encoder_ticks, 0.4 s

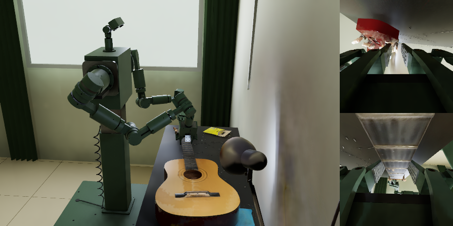R joints 137 -110 76 68 36 -103 -61, 430 -50 85, -9 64 -77, -99 -14 0, 51. L joints -99 -98 62 -85 -69 101 -100, 430 218 64, 25 -95 -17, 93 29 -23, 24. Camera 522 -1773 891, -10 93 -34, 99 11 0
3610,796,2915,2824,2462,874,1356,51,925,932,2757,1086,1264,3199,910,24

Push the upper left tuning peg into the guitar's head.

3610,796,2915,2824,2462,874,1356,44,925,949,2744,1085,1250,3215,906,28
